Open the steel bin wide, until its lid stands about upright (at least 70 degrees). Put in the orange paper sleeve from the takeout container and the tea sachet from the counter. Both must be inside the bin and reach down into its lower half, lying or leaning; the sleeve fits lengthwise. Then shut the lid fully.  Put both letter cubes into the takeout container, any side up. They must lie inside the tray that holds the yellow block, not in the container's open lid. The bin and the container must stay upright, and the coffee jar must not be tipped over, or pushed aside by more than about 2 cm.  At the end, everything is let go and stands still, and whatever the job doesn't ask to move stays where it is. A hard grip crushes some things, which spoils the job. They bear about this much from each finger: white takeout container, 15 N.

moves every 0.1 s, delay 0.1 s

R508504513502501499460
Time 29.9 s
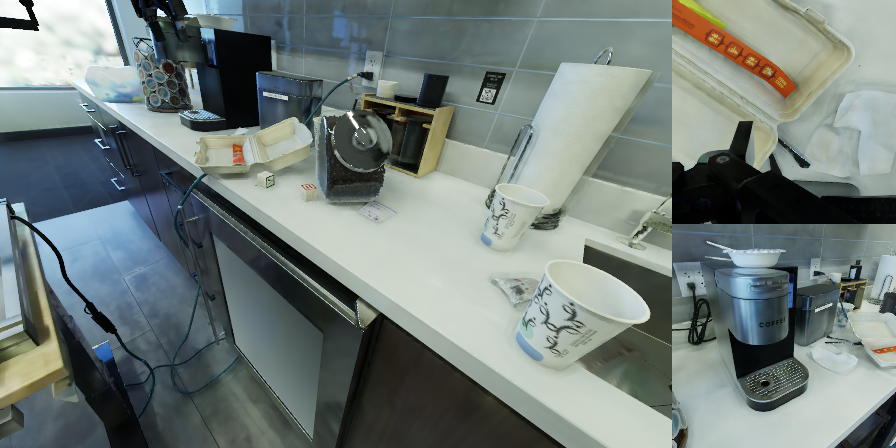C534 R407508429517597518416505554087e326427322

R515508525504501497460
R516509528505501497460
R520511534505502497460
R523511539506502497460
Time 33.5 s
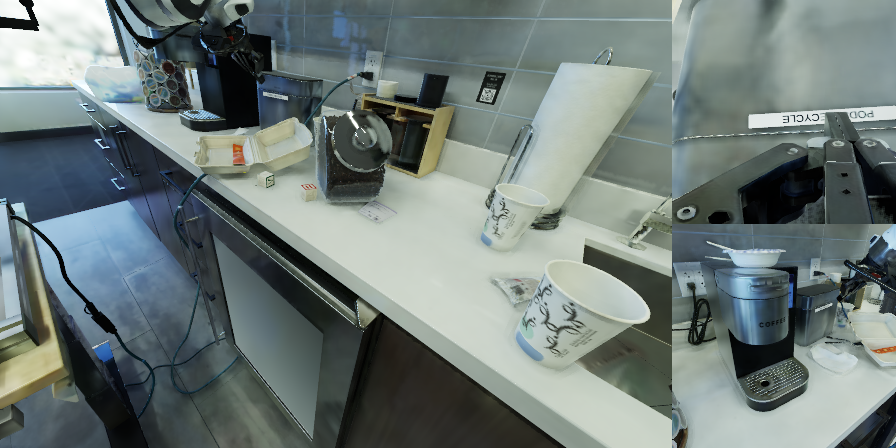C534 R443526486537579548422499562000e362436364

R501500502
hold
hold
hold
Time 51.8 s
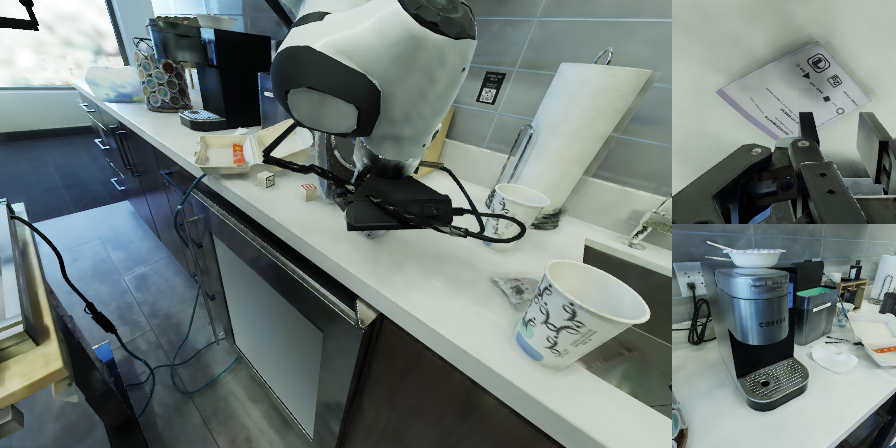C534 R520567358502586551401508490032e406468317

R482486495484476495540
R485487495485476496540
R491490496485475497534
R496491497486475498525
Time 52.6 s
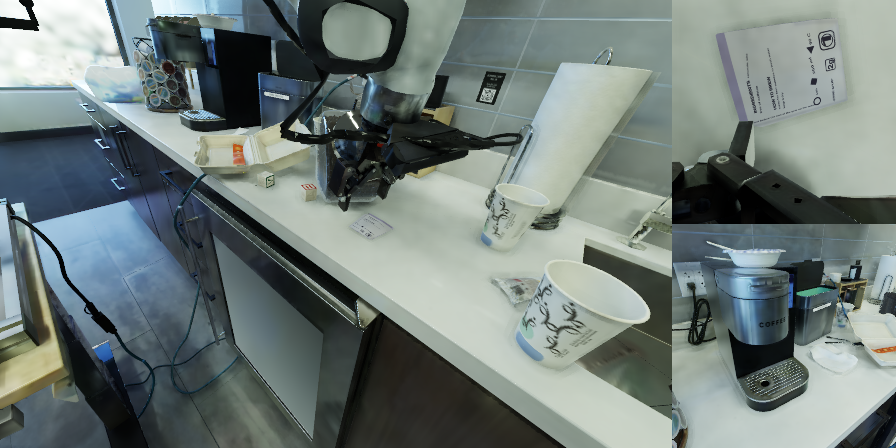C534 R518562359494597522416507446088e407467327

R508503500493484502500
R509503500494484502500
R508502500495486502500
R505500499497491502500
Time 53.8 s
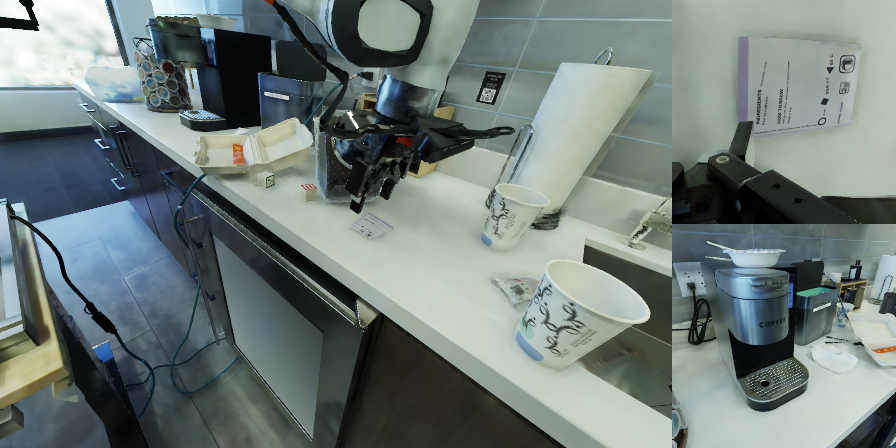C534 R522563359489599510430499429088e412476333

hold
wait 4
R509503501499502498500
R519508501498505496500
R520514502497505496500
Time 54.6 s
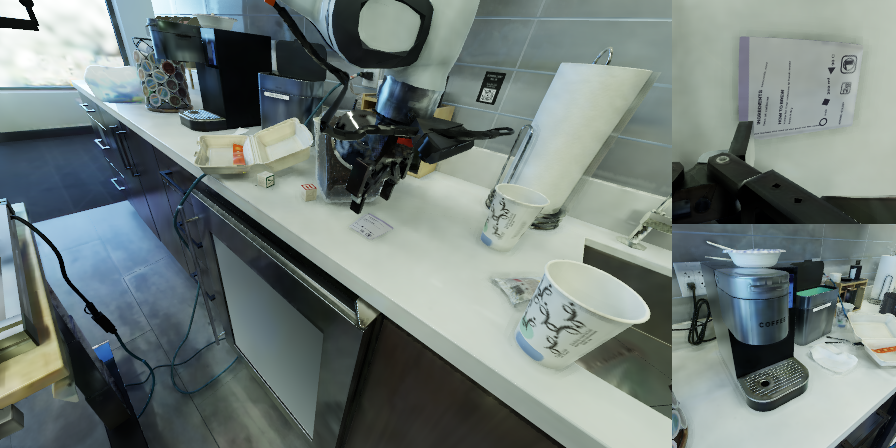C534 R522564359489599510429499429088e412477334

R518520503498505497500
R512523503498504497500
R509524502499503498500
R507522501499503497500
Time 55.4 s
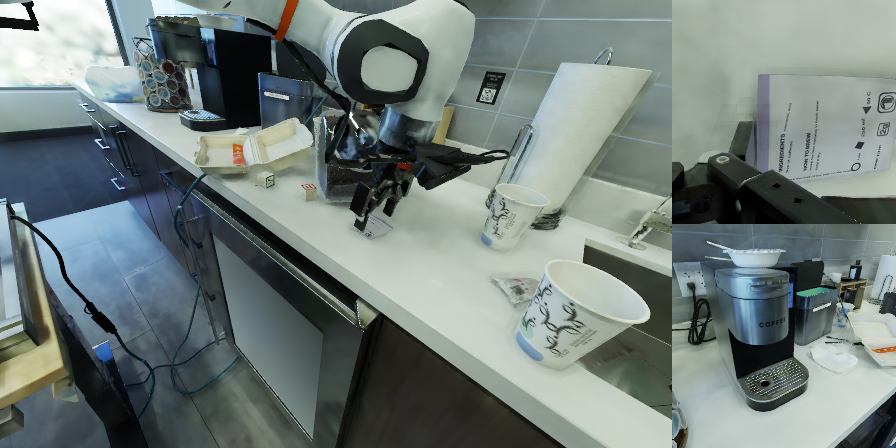C534 R525574360490599509427499431088e415485336

R505510500498502497500
R505510500498502497500
R505511499498502497500
R504509498498502497500
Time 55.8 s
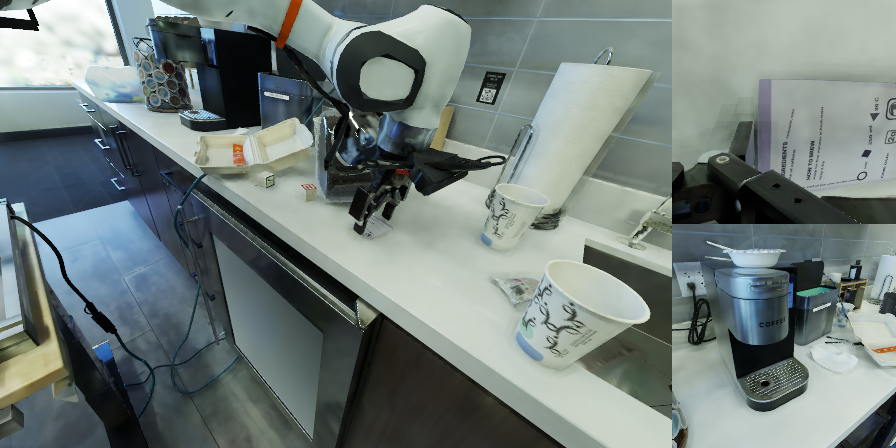C534 R525577361490599509427499431088e415486336

R504506498498502498500
R503504498498502498494
R503502498498502498494
R503502498498502498495
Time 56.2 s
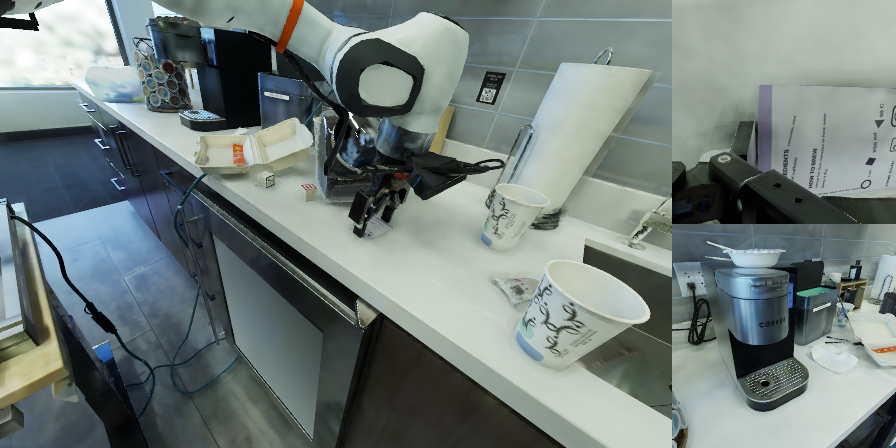C534 R526578361491599509427500431084e415487336

R503502498498502498500
R503502498498501498500
R501502499
R499502500
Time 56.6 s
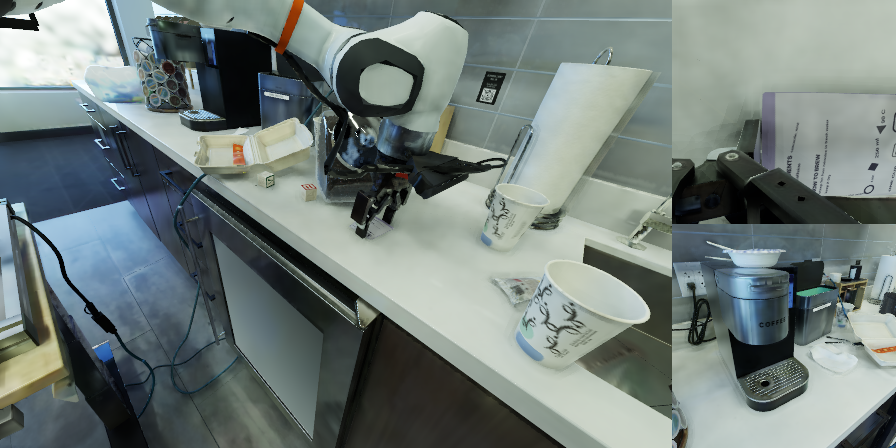C534 R527578360492599508427500432082e415487336

R498502500
R497502500
R497502500
R497502500
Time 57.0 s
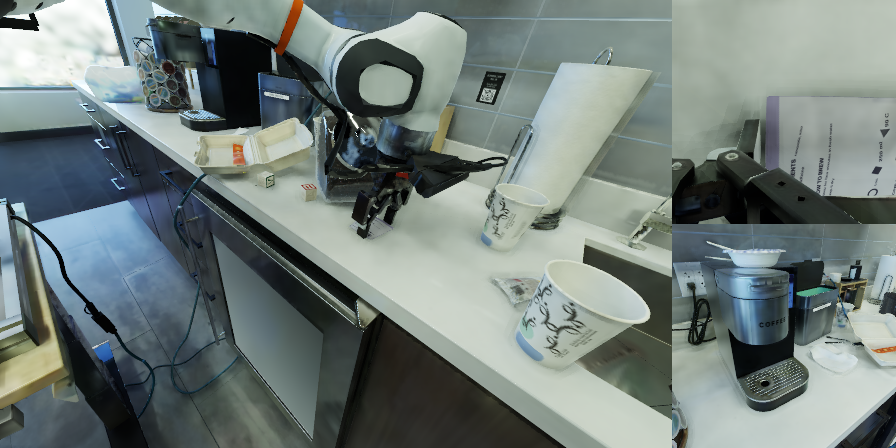C534 R527578360493599507426500432082e415487336

R497502500
R497502500501500501494
R497502500501500501494
R496502500501500501494
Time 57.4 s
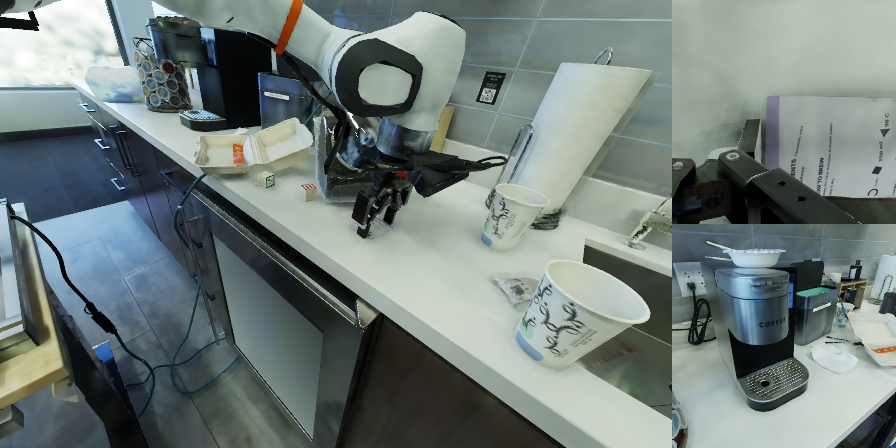C534 R527578360494600507426500432078e415486336

R496503500
R497503500
R497503500
R497503500
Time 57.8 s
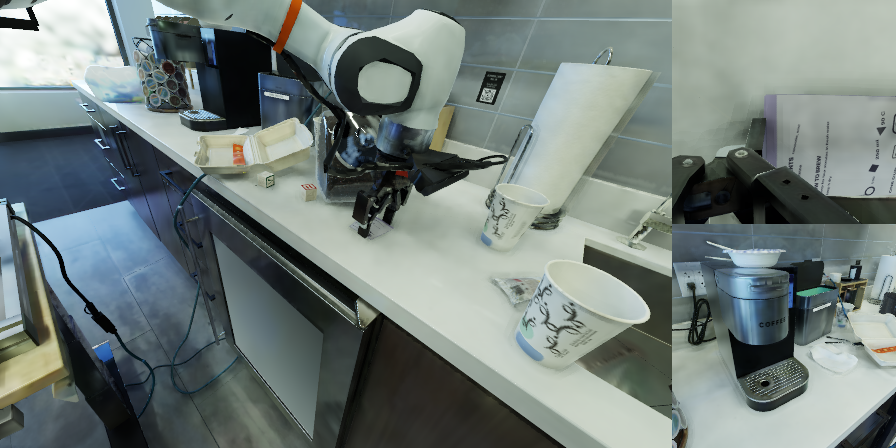C534 R527578360494600507426500432075e415485336

R497503500
R497503500
R497503500
R497503500
R497503500
R497503500501500501494
R497503500501500501494
R497504500501500501495
R497505501
R497505501
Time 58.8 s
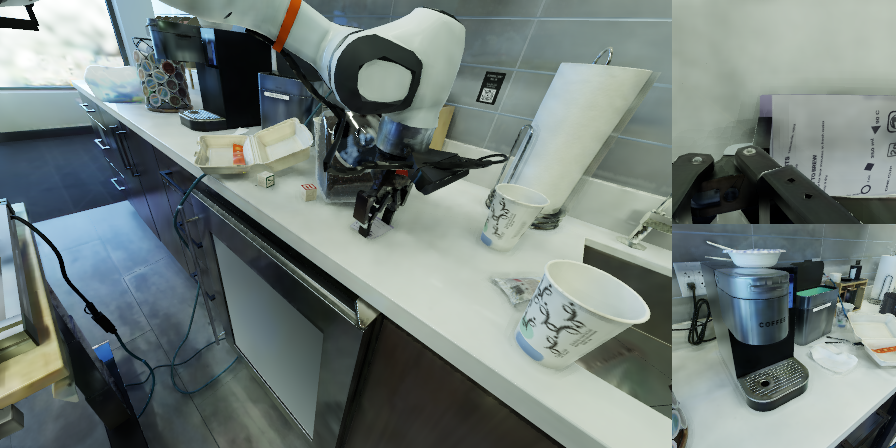C534 R527577360494600507426500432069e415485336

R497505501
R497505501
R497505501
R497505501
R497505501
R497505501
R497505501
R497505501501500501494
R497505501501500501494
R497505501501500501460
R497506501501500501460
R497506501501500501460
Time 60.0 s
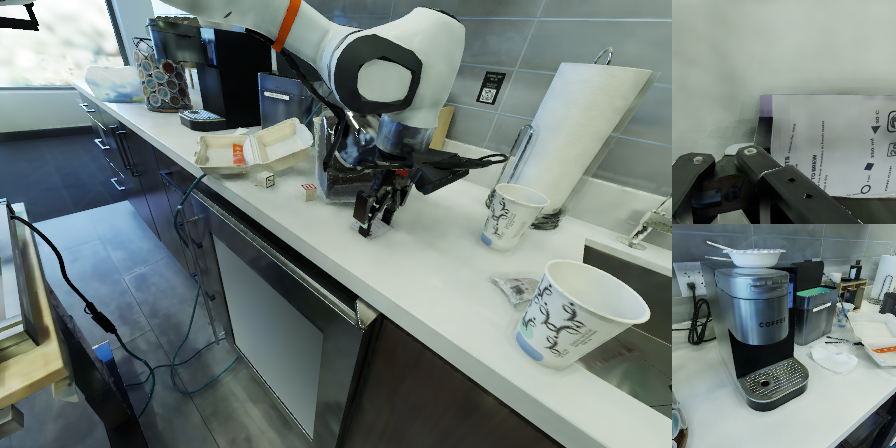C534 R527577360494600507426500432069e415485336

R497506501
R497506501
R497506501
R497506501
R497506501
R497506501
R497498499
R496489497
R494480494
R493472491
R492459487
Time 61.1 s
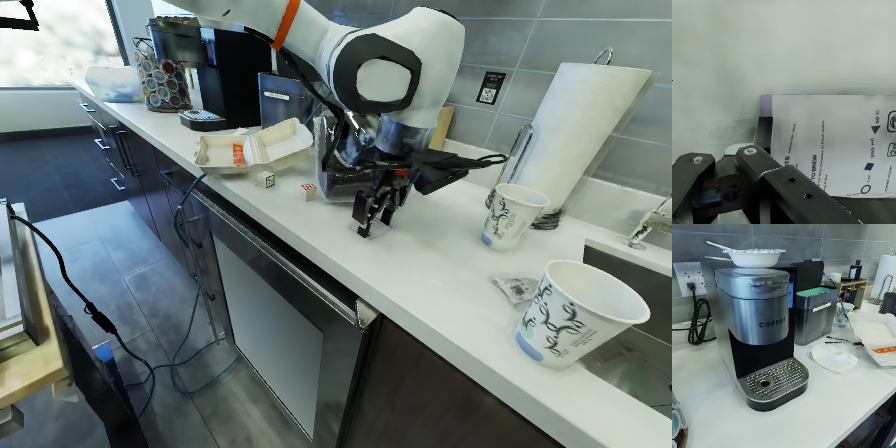C534 R526577359493600507426500432069e415484336

R491447485
R492453490
R492463495
R493475500502499502490
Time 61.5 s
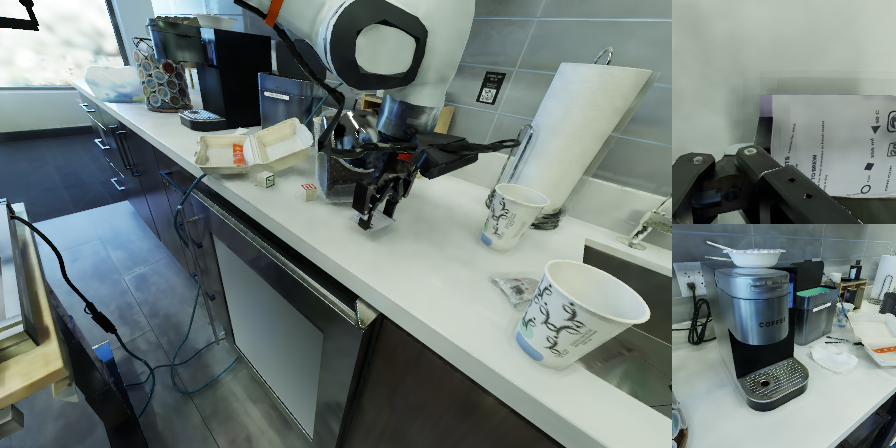C534 R525568355494600506425500433069e413478333

R494484503503499502490
R496488504503499502490
R498488503
R500489501
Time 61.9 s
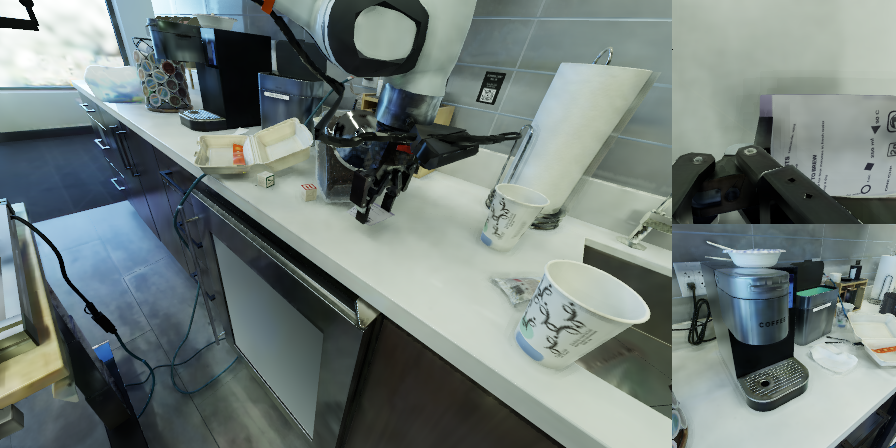C534 R524566355493599507426499433069e412475333

R501492500
R502496500
R502499500
R502502500
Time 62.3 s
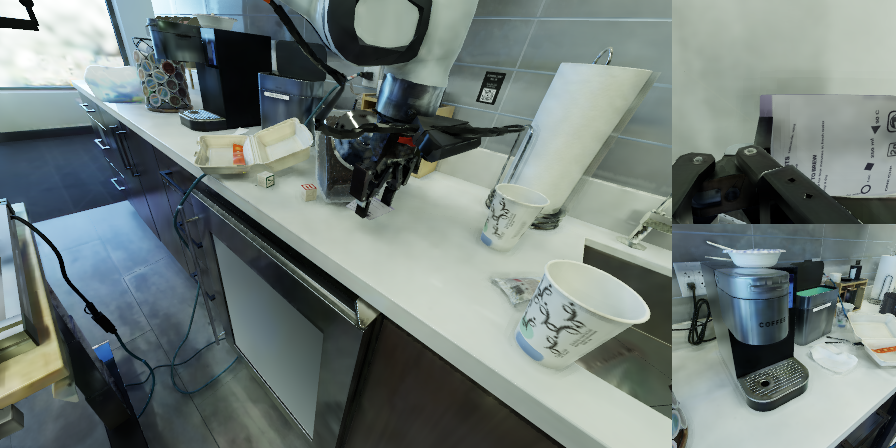C534 R523563355492599508426500433069e411474333

R502502500
R502502500
R502502500
R502502500
R502502500
R502502500
R502502500
R503501500
R503501500
R502500501
hold
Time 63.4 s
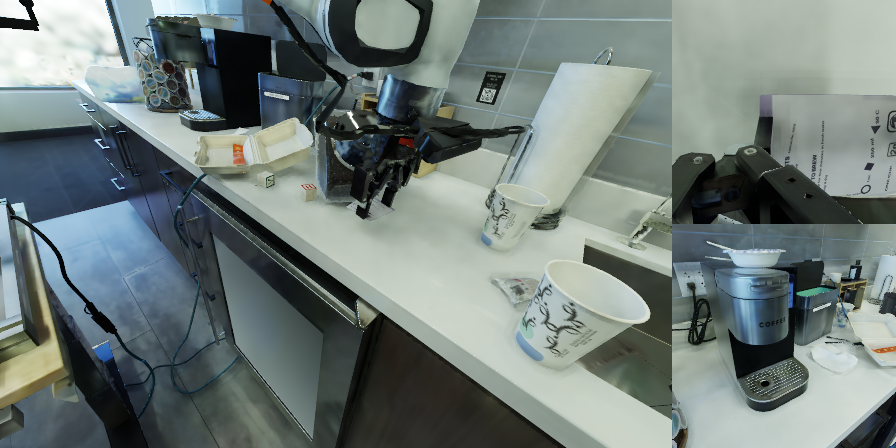C534 R523563355492599508426500433069e411475332

hold
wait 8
R491487495500501498490
R481473491501503496490
R467455490502506493490
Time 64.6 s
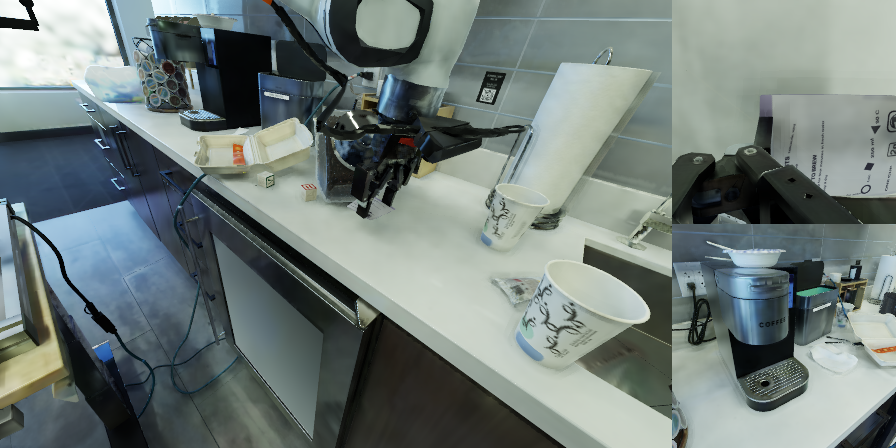C534 R524563355492599508426500433069e411475333

R453440489503508492490
R440432498504512492490
R445450499502510495490
R440455507502512495490
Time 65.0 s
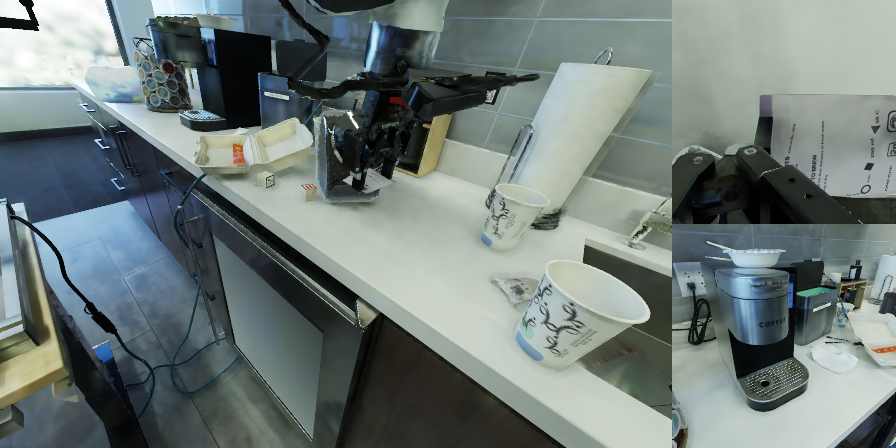C534 R519547355501599514423509437069e401458330

R442461520503514495490
R443461532505517495490
R448465535504516496490
R454470534503515497490
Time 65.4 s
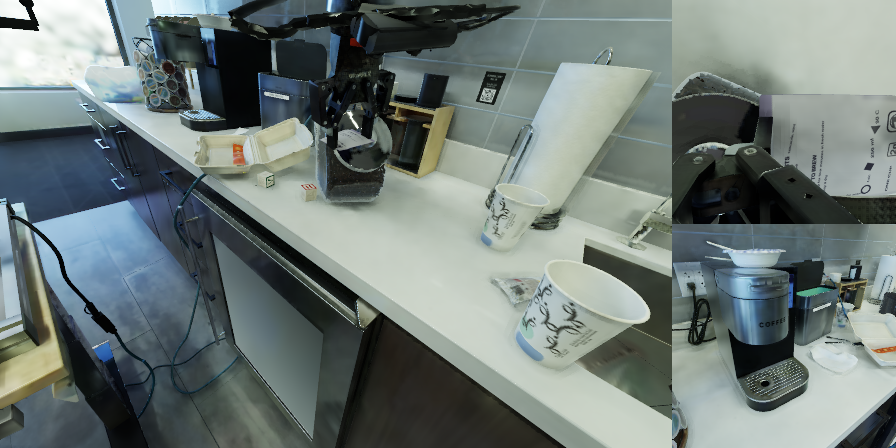C534 R507533364506598519417515447069e387444331

R461476531503515497490
R471486521502512497490
R475489521502512498490
R477490525503512498490
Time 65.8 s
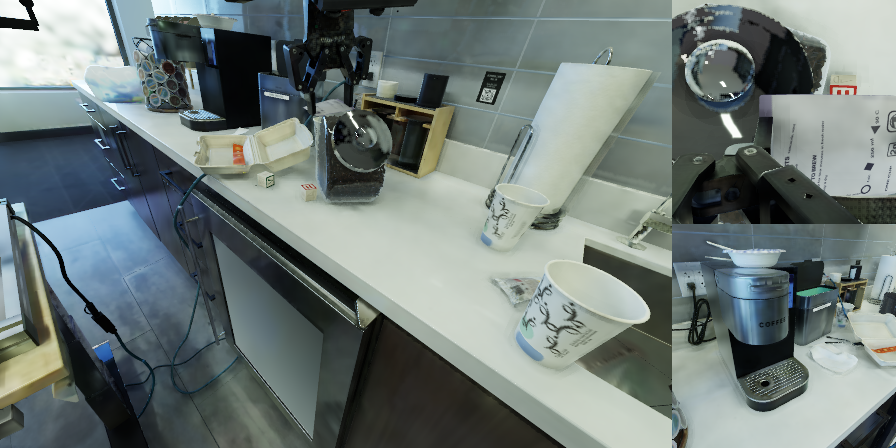C534 R499524376510597521412518456069e377437335

R477488531504513498490
R480490525503511498490
R480490527503511498490
R481490528503512498490
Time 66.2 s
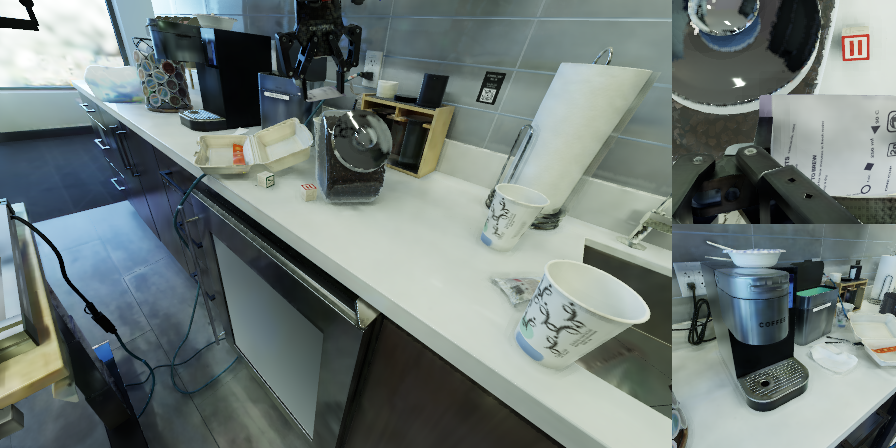C534 R495520386512596525409520464069e374435337

R481489533504513499490
R483492525503511499490
R483492527503511499490
R484492529503512499490
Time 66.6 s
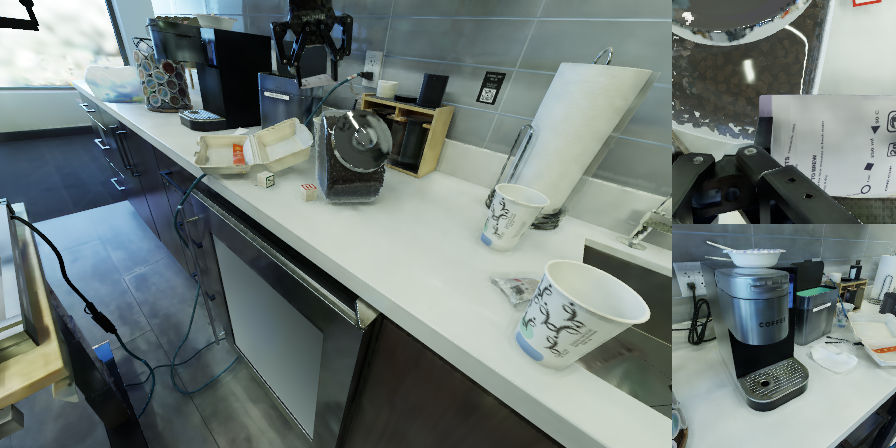C534 R491516397513595527406521472069e371434340

R484491534504513499490
R486493527503511499490
R486493529504511499490
R487492530504511499490
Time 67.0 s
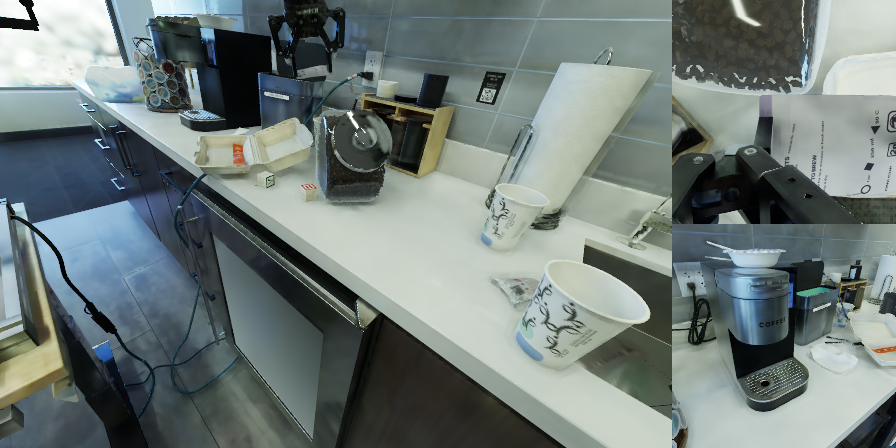C534 R488513408515594530404521481069e370433342

R487491535505512500490
R488493528504510499490
R489492530504511500490
R490491532504512500490
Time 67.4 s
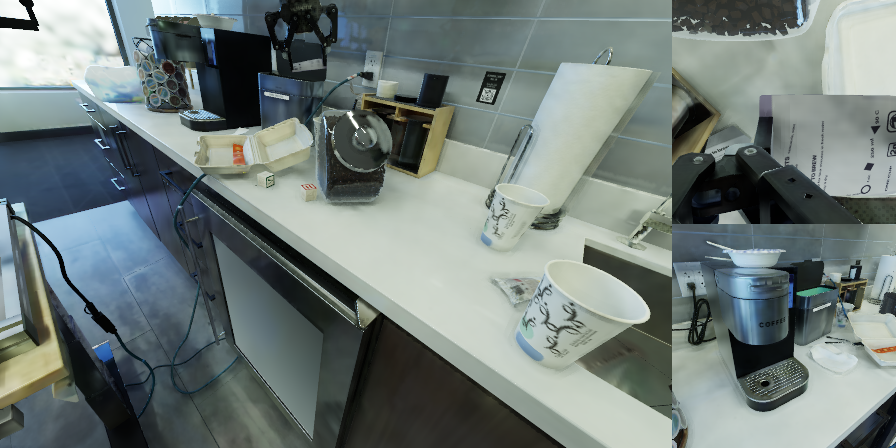C534 R485511419516593532403521489069e369433344

R490489537505512500490
R493492530504510499490
R493493532504510499490
R494494533504511500490
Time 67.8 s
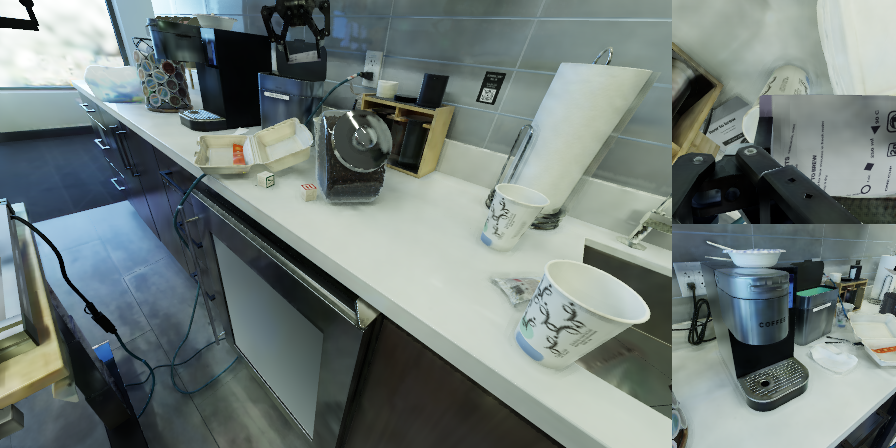C534 R481507431517592536402519498069e368433346

R494494538504512500490
R497497531503510500490
R498498534503510500490
R498498536504511500490
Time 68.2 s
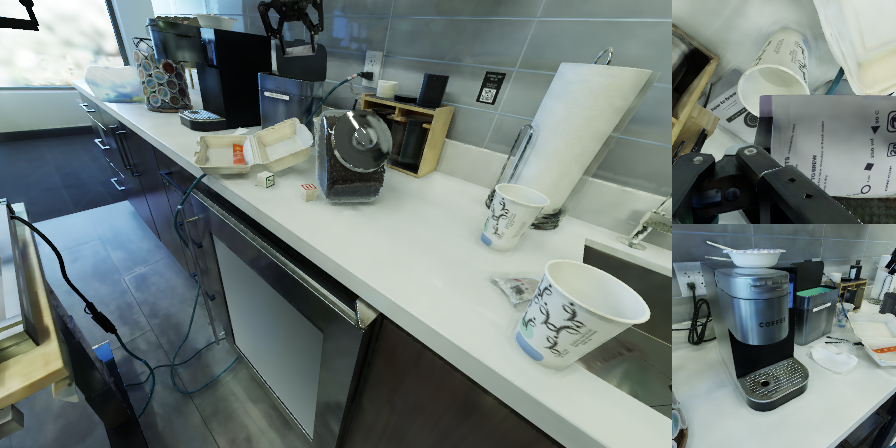C534 R478505441519591538402517507069e368434348

R497497541504512500490
R498498534504510499490
R497499536504510499490
R497499537504511500490
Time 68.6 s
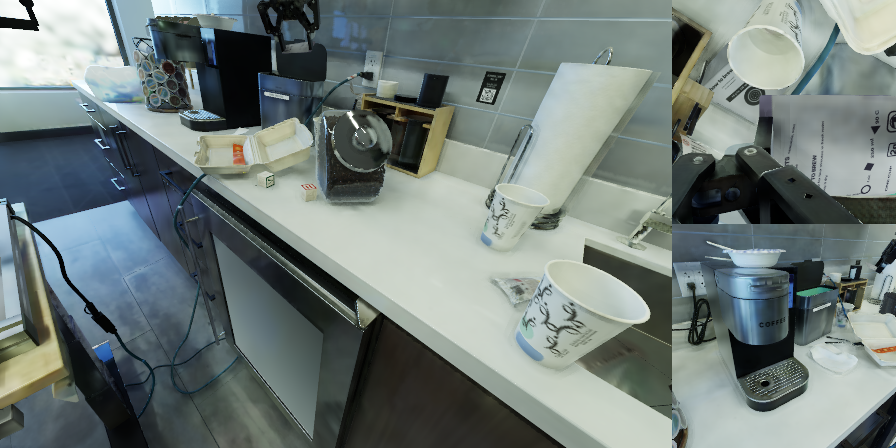C534 R475503453521589540402515516069e370435351

R496499542505512500490
R498500534504510500490
R498501536504510500490
R498502537505511500490
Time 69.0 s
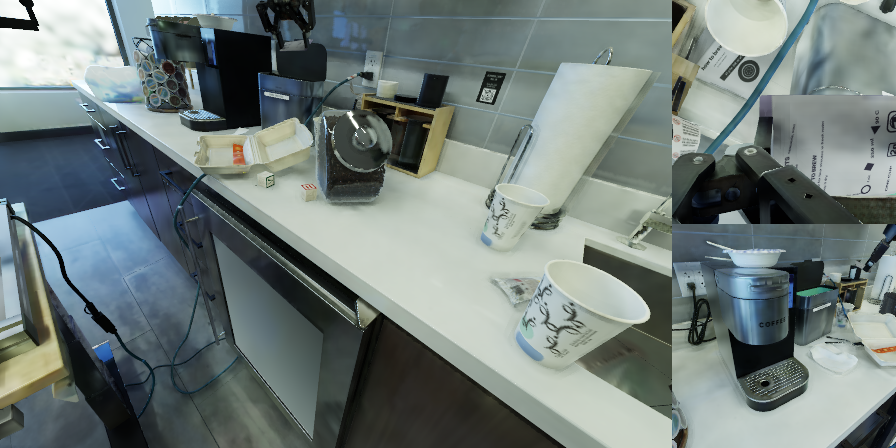C534 R472502463522588542404513524069e372437354

R497502542505513500490
R498503534504510499490
R497505536504511500490
R497506537505512500490
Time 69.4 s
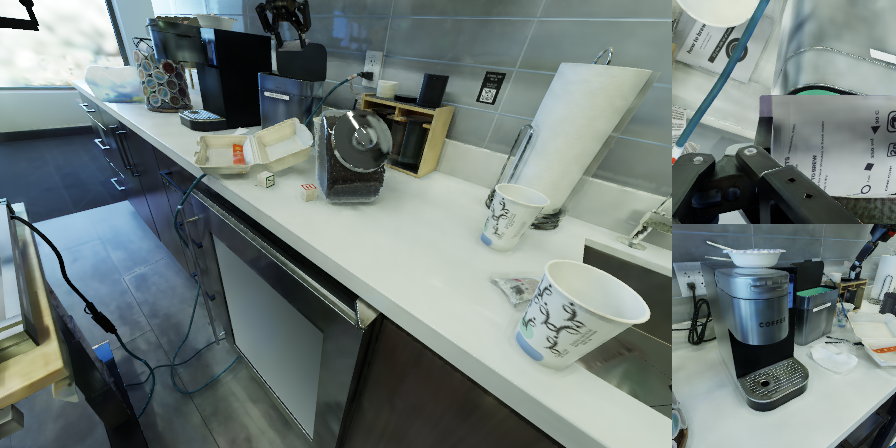C534 R469502476524587543406509534069e374440358

R496507542506513500490
R498506535505510499490
R497508536504510499490
R497509538504511500490
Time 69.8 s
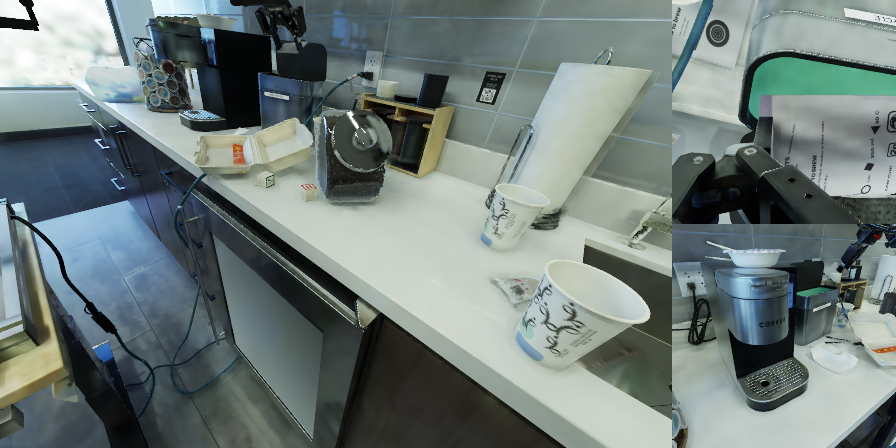C534 R465504487527585545410506543069e376443364

R496510542505512500490
R497509536505510500490
R498516535503509500490
R499522533501509501490
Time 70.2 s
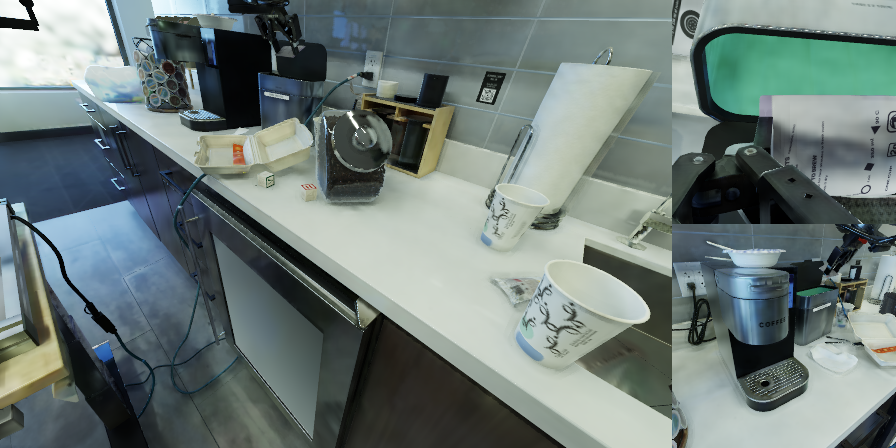C534 R462507498528585545414502551069e377447370

R500522530500508500490
R499530527498506501490
R499537523495505502490
R503529515495504501490
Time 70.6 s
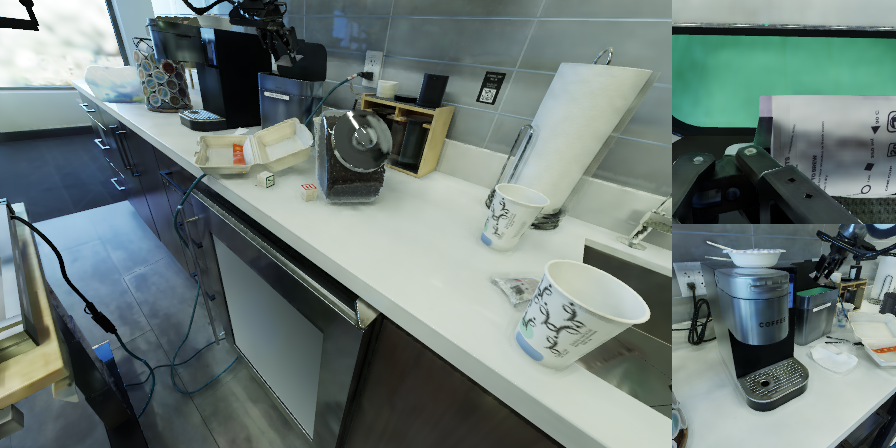C534 R459514506528585544417499555069e379453377

R505530511494503501490
R506529508494502501490
R505528506493502501490
R505520505495502500490
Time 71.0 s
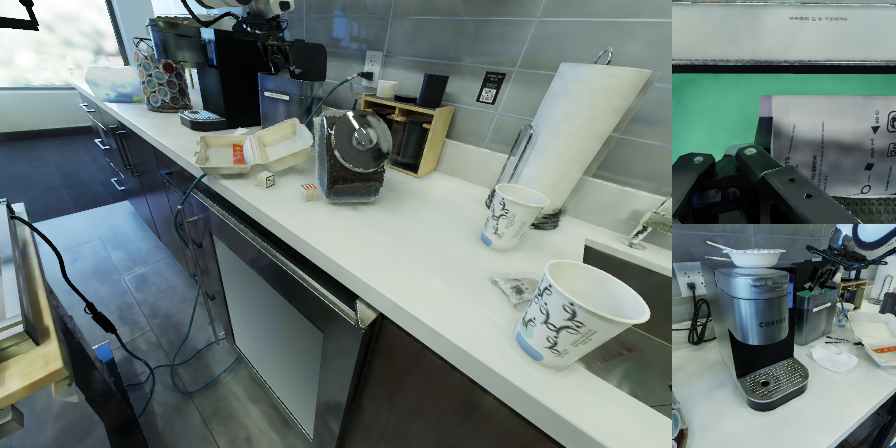C534 R458524510525589539417499556069e381459382

R505518505495501499490
R505515504496501499490
R505514503496501499490
R505513502496501499490
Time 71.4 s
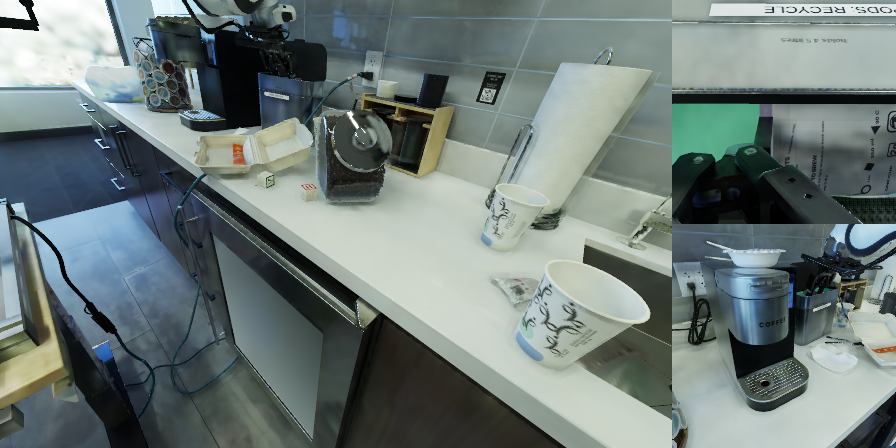C534 R458529511523591535417499556069e382464385

R505512502496501498490
R505511501496500498490
R505510501497500498490
R505510501497500498490
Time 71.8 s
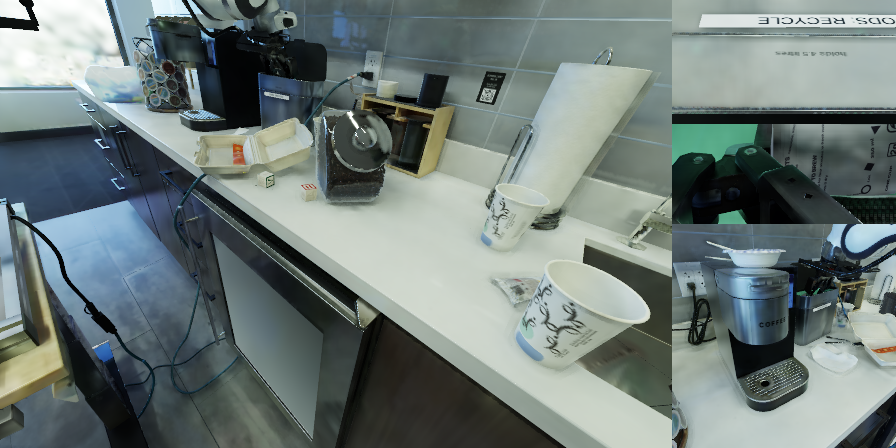C534 R458533512522592533417499556069e383467387

R505508500497500498490
R505505500497500497519
R505502500498500497519
R505501499498500497519
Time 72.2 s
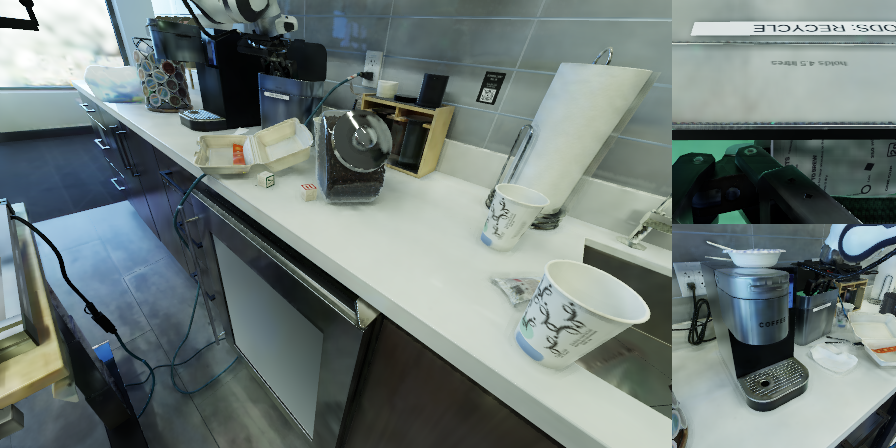C534 R458536512521593532417499556071e383469389

R505500498498500497514
R505501498498500497505
R504501498
R502501499
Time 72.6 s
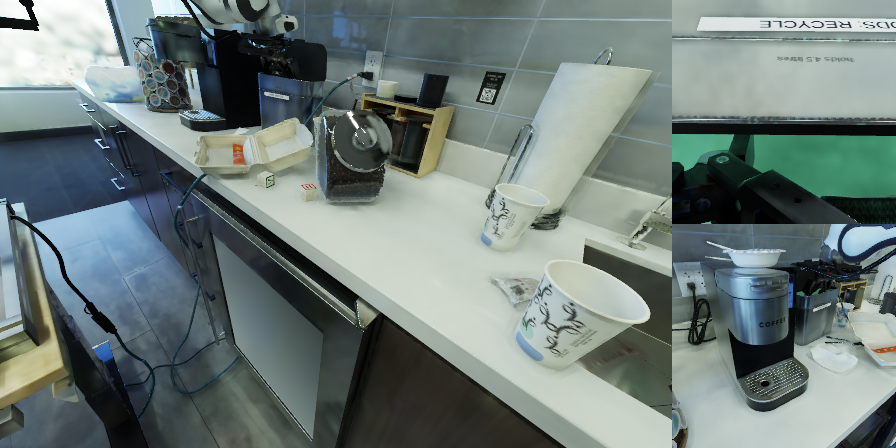C534 R459535512522593531417501556088e383470389

hold
hold
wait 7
R502486502503506500500
R504472505507513500500
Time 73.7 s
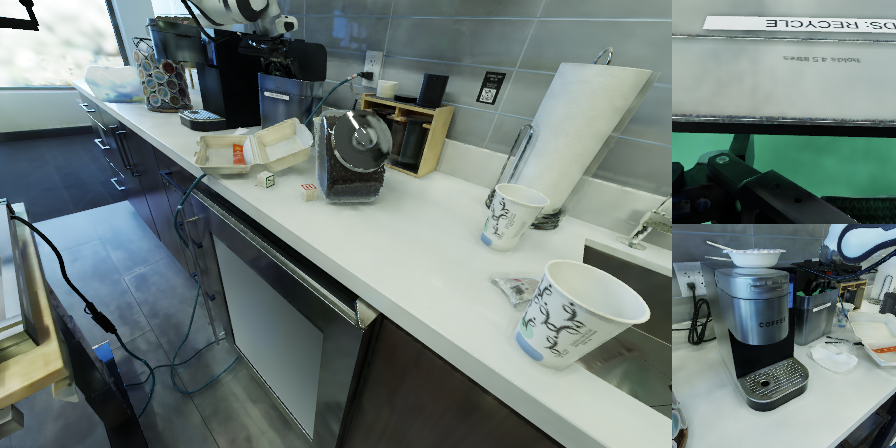C534 R459536512523592530418502557088e383470389

R503462504509518501500
R501456501511521502500
R497458494511523504464
R494463488512524505464
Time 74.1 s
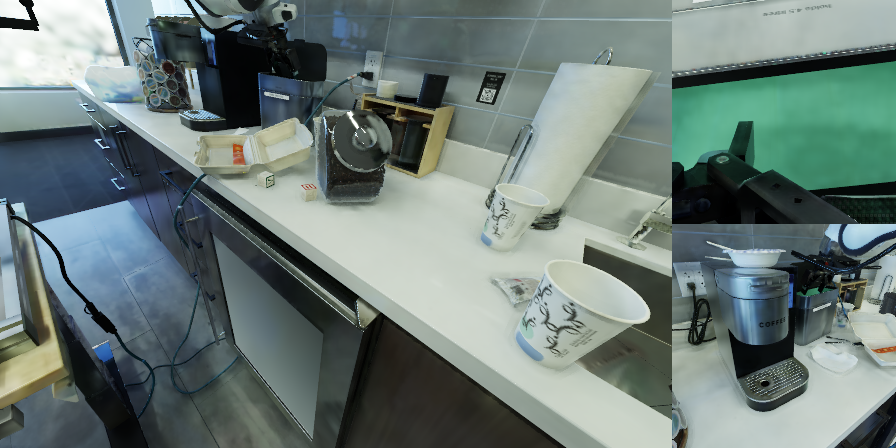C534 R461526514528590533429496570087e381468389

R489472481511524507466
R485479476511523509475
R483484470510523511485
R482486466510523512494
